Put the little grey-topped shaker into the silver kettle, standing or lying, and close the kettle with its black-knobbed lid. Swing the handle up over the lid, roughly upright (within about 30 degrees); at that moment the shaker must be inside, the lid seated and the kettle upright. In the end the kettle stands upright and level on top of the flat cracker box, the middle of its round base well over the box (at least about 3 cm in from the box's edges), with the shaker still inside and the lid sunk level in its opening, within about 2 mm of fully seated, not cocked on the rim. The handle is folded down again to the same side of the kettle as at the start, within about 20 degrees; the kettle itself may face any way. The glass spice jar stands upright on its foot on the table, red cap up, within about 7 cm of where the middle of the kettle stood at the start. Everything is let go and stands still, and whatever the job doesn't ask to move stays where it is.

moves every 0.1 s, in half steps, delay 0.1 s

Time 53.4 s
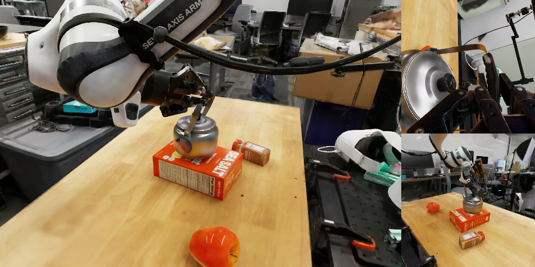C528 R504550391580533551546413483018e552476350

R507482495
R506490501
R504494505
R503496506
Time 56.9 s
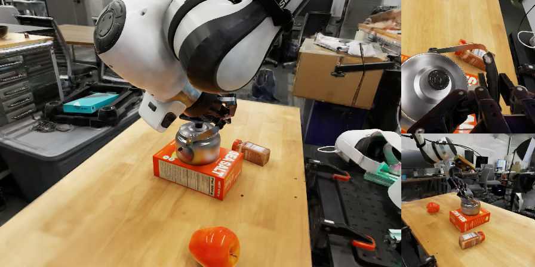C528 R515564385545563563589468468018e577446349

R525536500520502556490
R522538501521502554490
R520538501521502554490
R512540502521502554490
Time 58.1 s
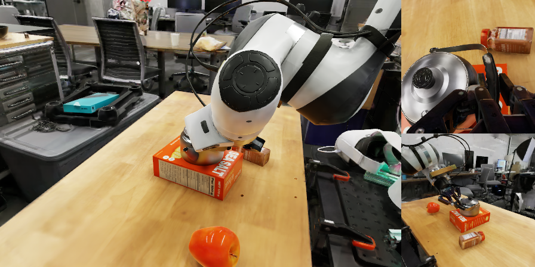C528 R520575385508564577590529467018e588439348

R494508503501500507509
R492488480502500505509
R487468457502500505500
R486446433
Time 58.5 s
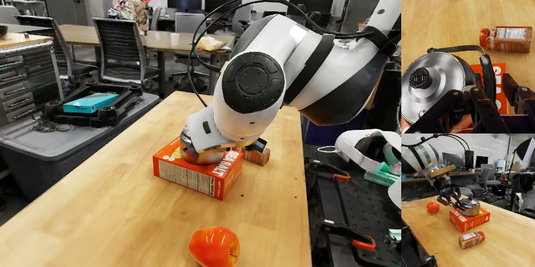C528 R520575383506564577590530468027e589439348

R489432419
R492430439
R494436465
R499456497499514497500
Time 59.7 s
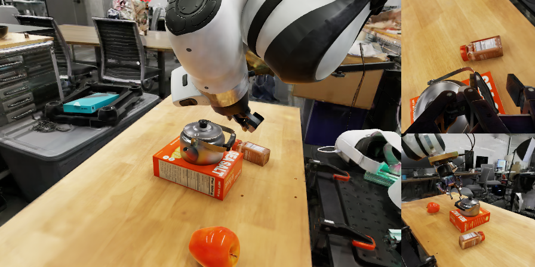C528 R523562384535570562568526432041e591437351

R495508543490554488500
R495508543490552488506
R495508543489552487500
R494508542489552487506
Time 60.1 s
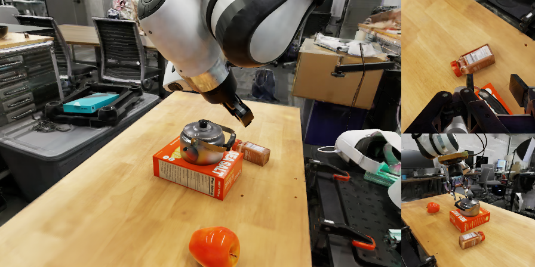C528 R525562391552571547548521415047e585440354

R493508544489552487500
R493508544488552489506
R491508543488552489500
R492508541488552489507
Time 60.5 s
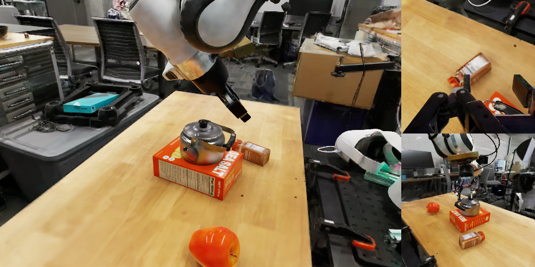C528 R527562399564572527523516404054e579444358

R492506541486552488500
R491508543485552490506
R491510543487552491500
R490514544487552491506
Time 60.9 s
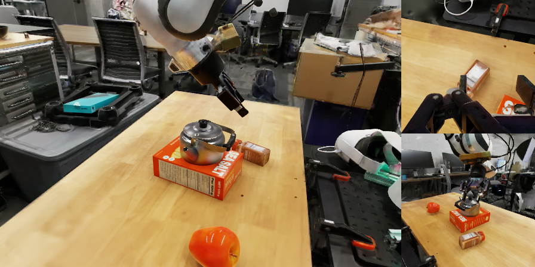C528 R529562405570571504497509401062e574448363

R489518542487552491500
R489524542488554489506
R488530544488554489500
R488546544488554489506
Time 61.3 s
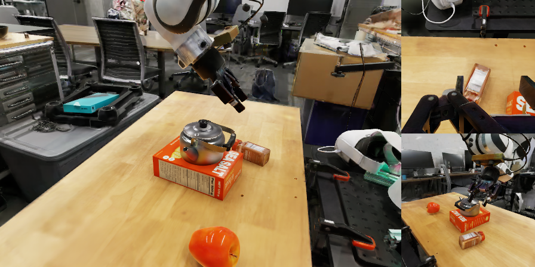C528 R531564412569569481471503404069e569454371

R486558543490554490500
R484550530491540491500
R482552520494526490500
R482550508496516491500
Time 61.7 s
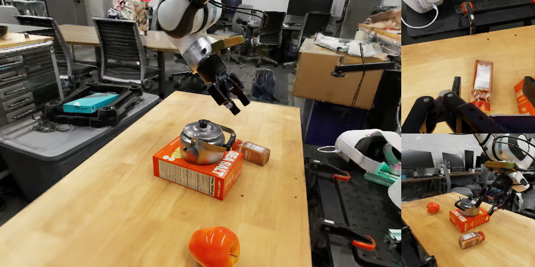C528 R532570418565567463451499413072e565460378

R479548500498512492500
R482546500497512494500
R483540502498510495500
R484536505497510496500
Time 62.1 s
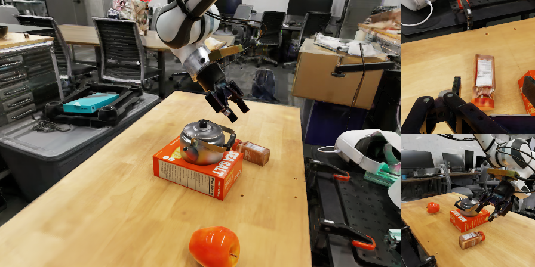C528 R531576418565565461448500415072e562465380

R483534507499510497500
R483532507499508497500
R484534505498508499500
R482536504498508499500
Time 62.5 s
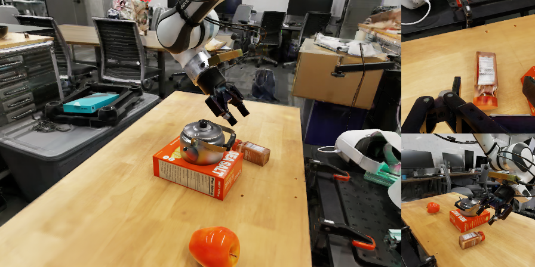C528 R532578419564565459446500416072e561467382

R482530504498508499500
R482526504498506499500
R480522503
R481518501
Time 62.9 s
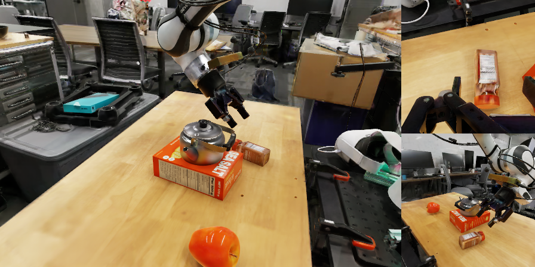C528 R532580419564564458445500416072e560468382

R482518500
R482518500
R487516500
R490510502
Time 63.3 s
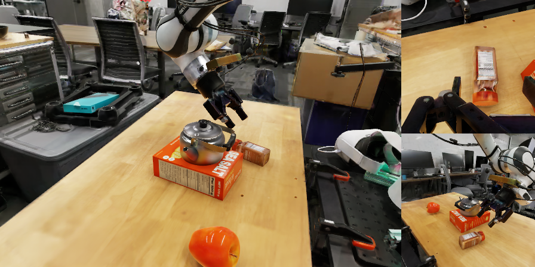C528 R530582419563565457444499417072e560470383

R496504500
hold
R502492496
R502492496
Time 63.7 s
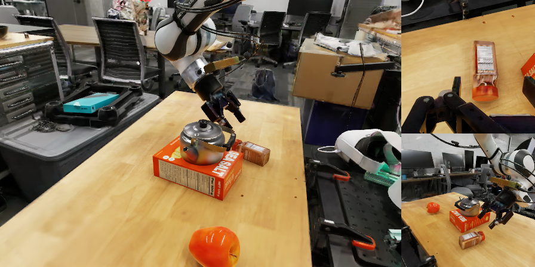C528 R529583420563564456444500417072e559472384

R502494496
R502496496
R503498499
R503498499
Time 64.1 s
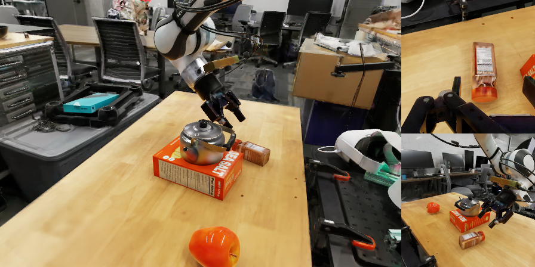C528 R529582419563564456444499417072e559472384

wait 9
R508526493500502500500
R516556488500506500500
R516564488502506501500
R523580483502506501500
R528590477502506501500
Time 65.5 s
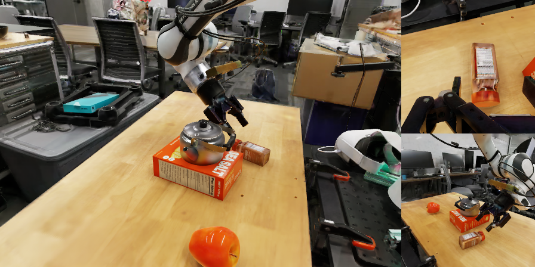C528 R532588417563563454442499419072e559472384

R528586477
R526572480
R523556483
R515540490
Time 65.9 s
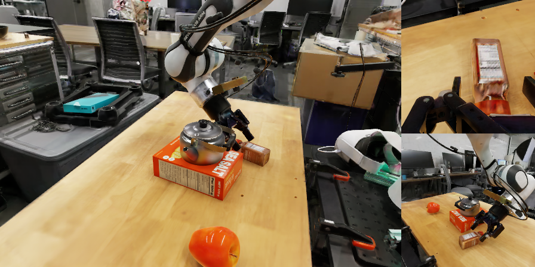C528 R537597413563562453440500420072e558474384

R507530495
R501522498504500505490
R497516501504500505490
R495514502503500504492
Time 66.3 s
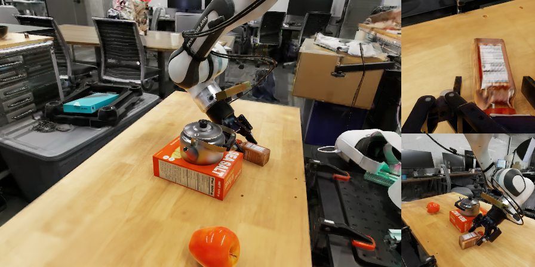C528 R539600412562562453440500420062e558474384

R495512502
R495510502
R496510500
R498508499
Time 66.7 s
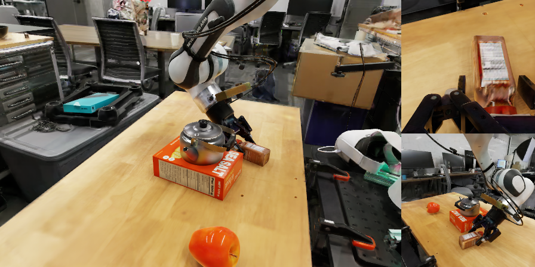C528 R538600413562563453440500420062e558474384

R500504500
hold
hold
R500500500500500500491
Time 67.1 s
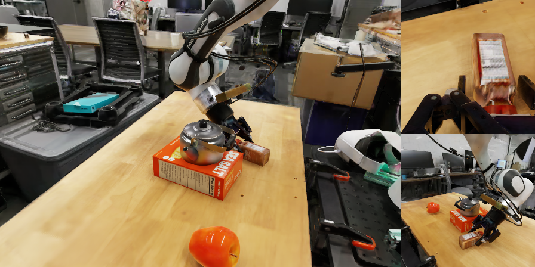C528 R538601412561564453440500420062e558474384

R500500500500500500491
R500500500500500500494
hold
hold
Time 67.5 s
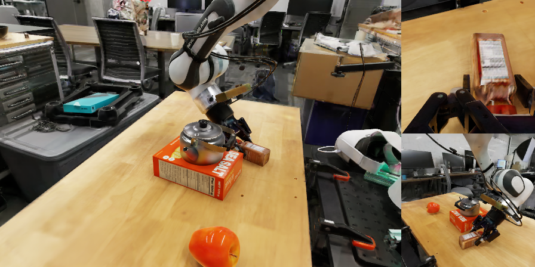C528 R538601412561564453440500420053e558474384

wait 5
R501500503500500500460
R501500503500500500460
R501500503500500500460
R501500503500500500460
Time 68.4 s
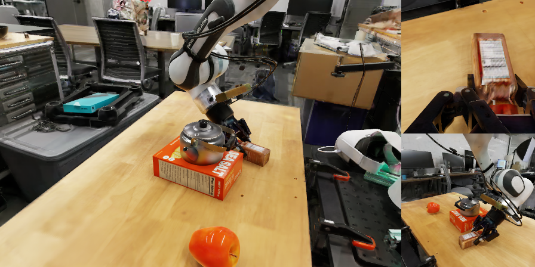C528 R538601412561564453440500420043e558474384

R501500503500500500460
R501500503500500500460
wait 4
R500476500
R500450500
R504448509510504503490
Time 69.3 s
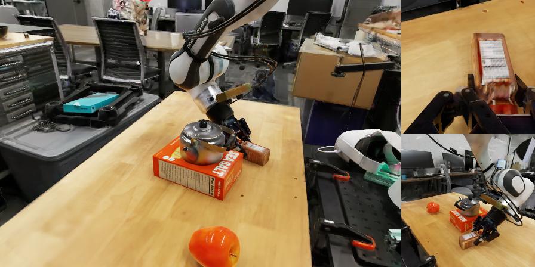C528 R538600413561564453439500420043e558473384

R511448517517510502490
R522456527529518504490
R528464533536524505490
R533466536540528505490
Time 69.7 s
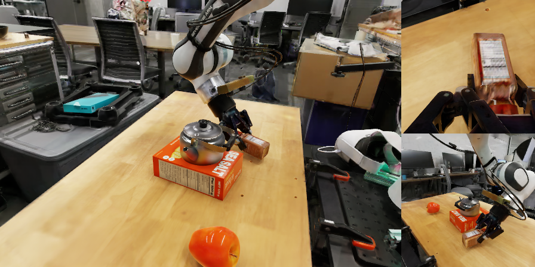C528 R539596419556571457434507426043e561467382

R535466537542530506490
R533466536544530507490
R534466534544528507490
R534468534544528507490
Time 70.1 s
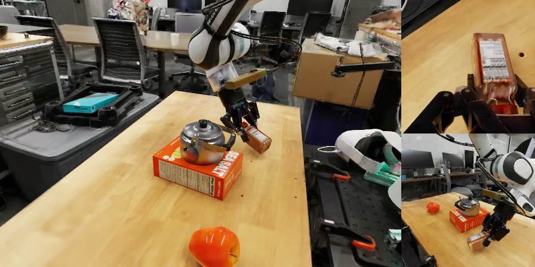C528 R542594427546582466422519441043e567458379

R534468534542528506490
R534468534542528506490
R533468536542528506490
R533470536544526507490
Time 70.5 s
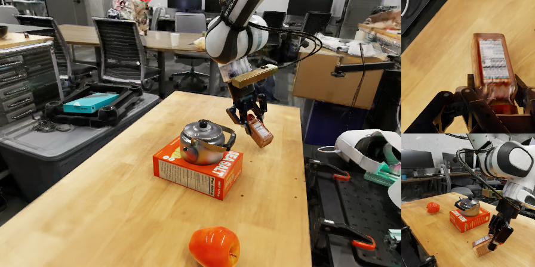C528 R546591434538590479413527459043e573451375

R530470537544526507490
R530470534544526507490
R527472535541528508490
R526472536541528508490
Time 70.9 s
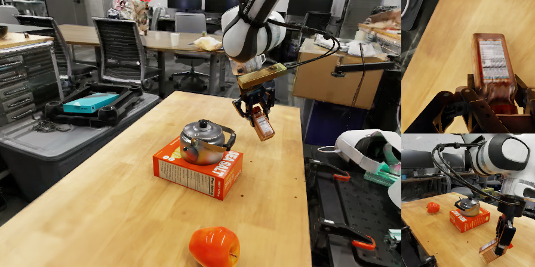C528 R550588442533594495407531479043e578446372

R525474538543528509490
R525474538543526509490
R523476537543526509490
R523476537541526508490
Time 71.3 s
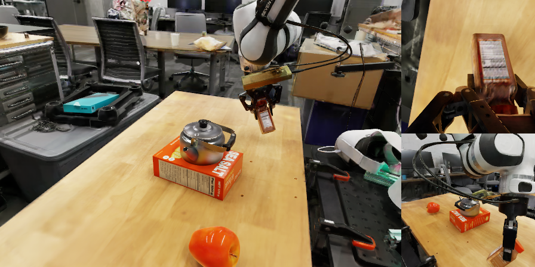C528 R555585450529595512404529501043e581443368

R522476539541526508490
R520478543543526509490
R521480545543526509490
R523486551544526507490
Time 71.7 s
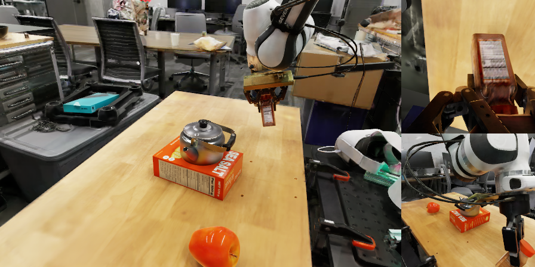C528 R558582456527592527405521522043e581443364

R525488556546526504490
R524492558546526502490
R522494557544522498490
R518494548538518497490
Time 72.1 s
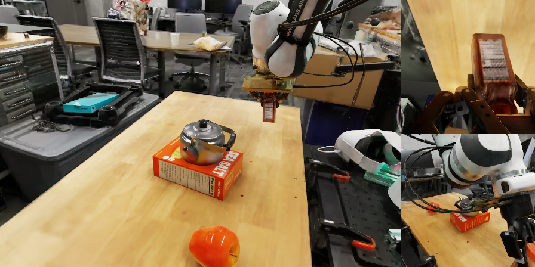C528 R562581463527587541409510539043e575447358

R514502542530514498490
R511506535526510498490
R509508530522508498490
R507512524517506498490
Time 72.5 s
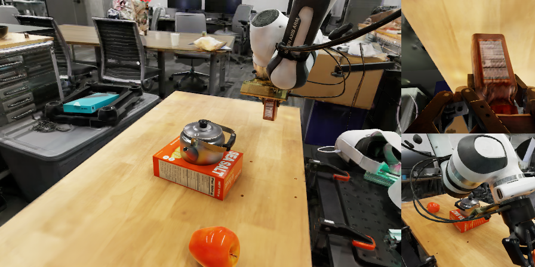C528 R564581467530582549412504547043e568453353

R505514521514506499490
R503518520514506499490
R502516517513506498490
R499514515510502498490
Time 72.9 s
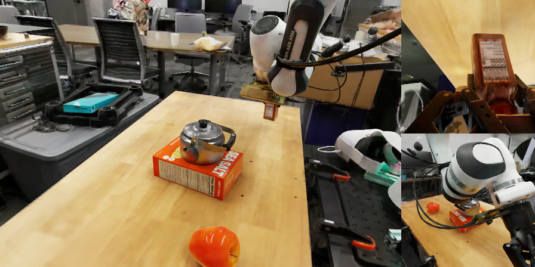C528 R566582469532579553414500551043e564458351

R496510512505500498490
R494508511
R494508508
R492508507
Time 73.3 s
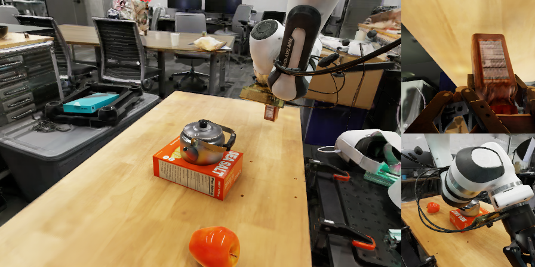C528 R566583470532577554414500552043e562460351

R492506507
R494504506
R497502505
R500502504
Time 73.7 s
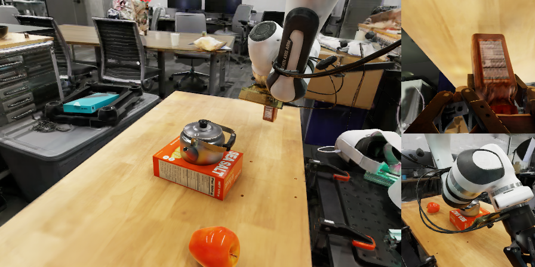C528 R565584471532577555414500551043e561461351

hold
hold
hold
hold
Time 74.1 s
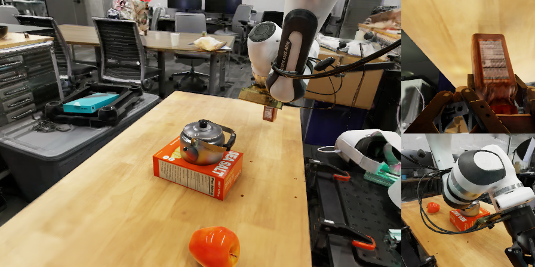C528 R565584471533577555414500551043e560462351

hold
R499516497
R499534497
R501540498
R503536504
R503526506
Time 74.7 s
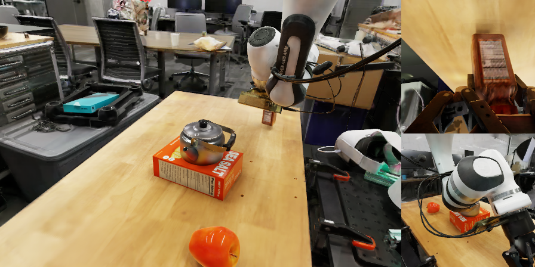C528 R565589470532578554414500551043e559463353

R501518507
R500512504
R498510504
R499506502
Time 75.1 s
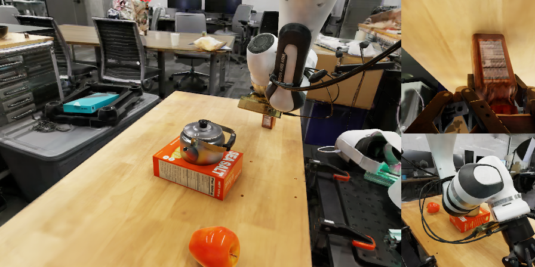C528 R565591470532577555414500551043e557466354

hold
R500502500503500499524
R500502500501500498524
R500502500501500498524
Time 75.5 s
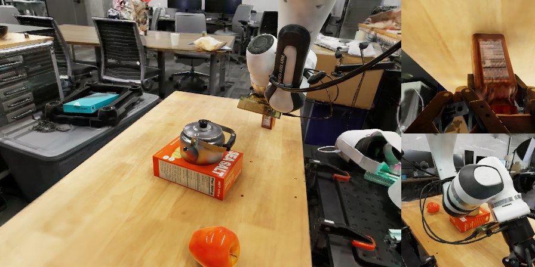C528 R565591471532577555414500551049e557466354

R500502500500500500517
R501502498500500500509
hold
hold
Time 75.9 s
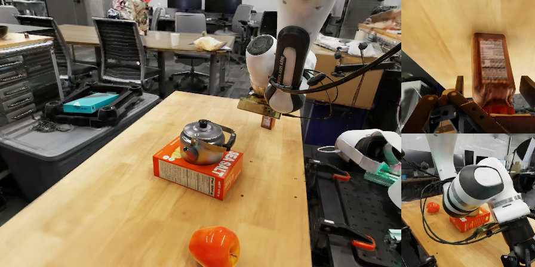C528 R565592471533577555414500551066e557467353

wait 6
R494482486500500500508
R487462473500500500508
R477432458500500500514
R476410442498502499507
